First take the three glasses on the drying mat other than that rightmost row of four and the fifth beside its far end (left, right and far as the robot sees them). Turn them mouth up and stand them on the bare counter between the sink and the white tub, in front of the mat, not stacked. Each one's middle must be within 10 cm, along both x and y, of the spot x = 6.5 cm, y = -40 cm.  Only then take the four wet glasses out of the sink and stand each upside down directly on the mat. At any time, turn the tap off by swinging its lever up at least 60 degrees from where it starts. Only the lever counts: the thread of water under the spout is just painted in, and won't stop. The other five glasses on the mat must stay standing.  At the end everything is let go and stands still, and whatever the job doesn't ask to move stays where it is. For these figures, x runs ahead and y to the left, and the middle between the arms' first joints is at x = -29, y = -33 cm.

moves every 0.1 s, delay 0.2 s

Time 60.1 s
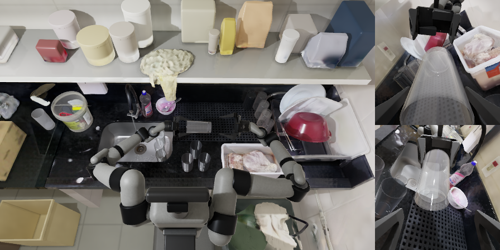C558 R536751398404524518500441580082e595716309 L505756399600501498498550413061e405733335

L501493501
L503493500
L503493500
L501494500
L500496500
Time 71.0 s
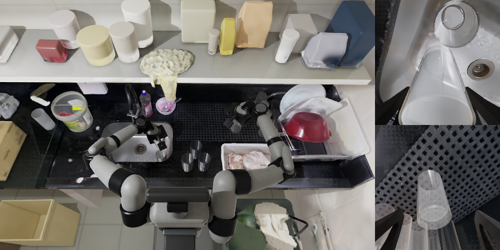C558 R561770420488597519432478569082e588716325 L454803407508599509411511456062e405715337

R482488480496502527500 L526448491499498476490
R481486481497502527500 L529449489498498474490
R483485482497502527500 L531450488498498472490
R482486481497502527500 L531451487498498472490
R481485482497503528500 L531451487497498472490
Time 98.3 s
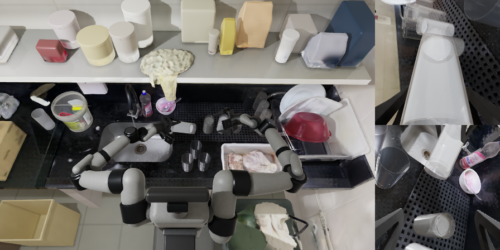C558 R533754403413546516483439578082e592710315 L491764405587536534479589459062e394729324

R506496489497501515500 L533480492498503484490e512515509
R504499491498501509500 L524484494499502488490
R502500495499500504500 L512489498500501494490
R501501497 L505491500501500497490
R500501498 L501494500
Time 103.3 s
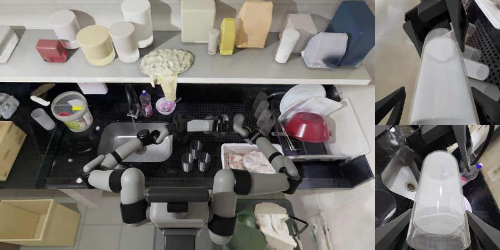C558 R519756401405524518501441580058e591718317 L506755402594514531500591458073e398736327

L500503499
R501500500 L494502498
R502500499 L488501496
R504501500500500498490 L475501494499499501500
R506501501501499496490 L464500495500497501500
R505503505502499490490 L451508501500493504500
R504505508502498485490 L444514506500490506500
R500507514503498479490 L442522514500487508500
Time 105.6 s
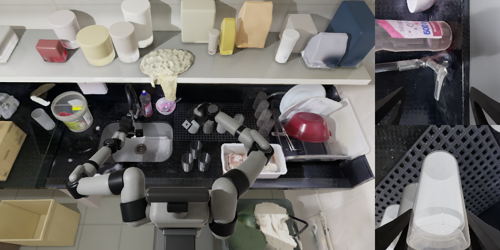C558 R508781425507598520426491567058e565713344 L411796434521544587493590456074e390733317

R497509508501500490490 L493509502499497502500
R501507506501501494490 L495505501
R502502504 L498503500e500506497
R505501502 L499503499e500505497
R504500501 L500505497
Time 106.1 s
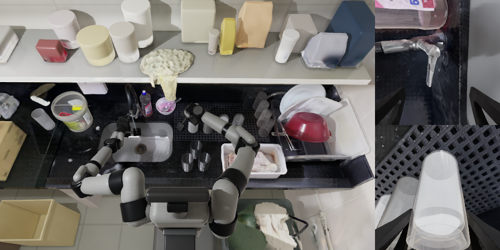C558 R506785427518596522425499566058e556715349 L407798436516544588493590456074e392736318

R504500501 L502505497
R503500501
R503500501
R503500501
R502500501
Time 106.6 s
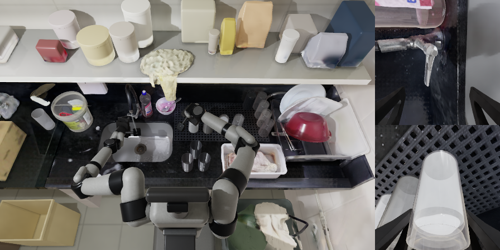C558 R507785427519596522425500566058e556715349 L408800436516545588493589455074e392737318

hold
hold
hold
hold
R500500500 L500500500500500500460
R500501500 L500500500500500500460
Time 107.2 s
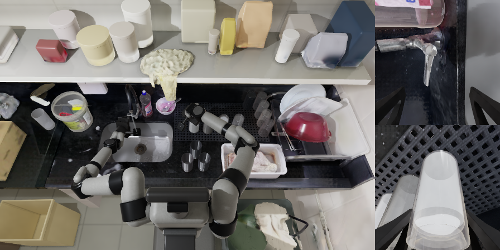C558 R507785427519596521425500566058e556715349 L408800436516545588492589455068e392737318

R500505500 L500500500500500500460
R500507500 L500500500500500500460
R500509500 L500503504500500500475
R499509500 L499506508500500500491
R498507500 L500512516
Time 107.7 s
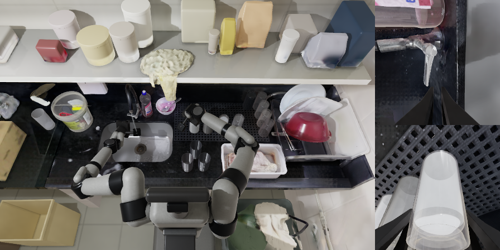C558 R508787427520596521426501567058e556715349 L408800436516545588492589456000e393739319

R498505500e497496501 L502516522
R498503500e497494501 L506514527
L509511529
L508504524
L506498518
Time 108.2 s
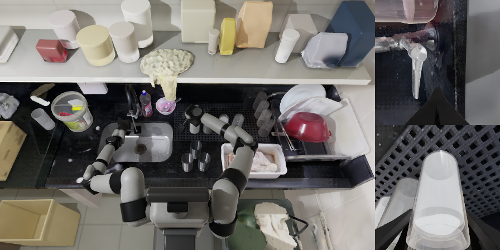C558 R508789428520595522425501567058e555715349 L407807447515546588492589455000e400745326

L503488510
L500482505
L501479501
L502476500
L506476501
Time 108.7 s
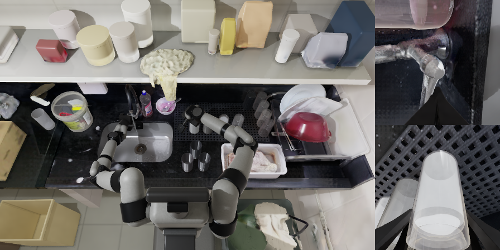C558 R507789428520596522425500566058e555715349 L408804450516547587492588454000e403745329

L510477501
L512479501
L515480501
L510485500
L506488499
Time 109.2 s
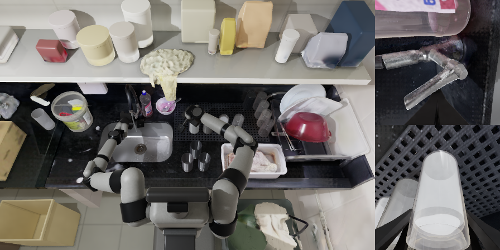C558 R507789428519596522425500566058e555715349 L412796449515547587491589454000e398741326

L499491496
L493492492
L490494492
L491496493
L496500495
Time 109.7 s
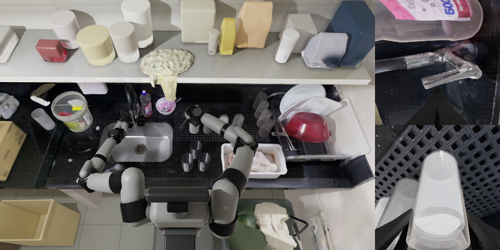C558 R507789428519596522425500566058e555715349 L412791447515545588491589455000e396738324

L500501497
L501501498
hold
hold
hold
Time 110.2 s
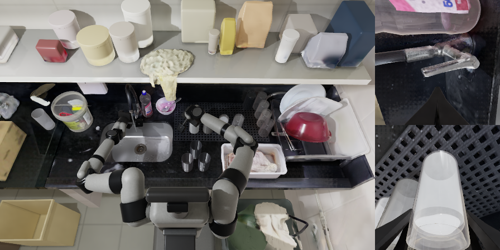C558 R507789428519596522425500566058e555715349 L411791446516546588491589455000e395737323

hold
hold
hold
R500500500500499500526 L499500500500500500540
R500500500500499500526 L500500500500500500540
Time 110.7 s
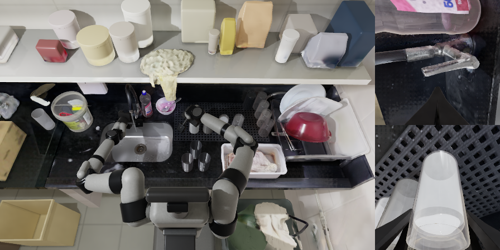C558 R507789428519596522425500566058e555715349 L411791446516545588492589456000e395737323

R500500500500500500523 L500500500500501500540
R501500500500500500505 L500500500500501500540
L500499501500500500534
L499499501500500500521
L500500500500500500507
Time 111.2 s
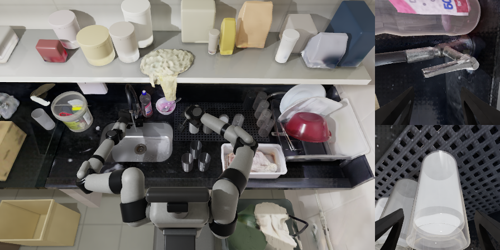C558 R507789428519596522425499566082e555715349 L412791446516545588492589456068e394737323

hold
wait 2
R498494499 L499498496
R497488497 L498496492
R496474495 L495491484
R494464492 L495490477
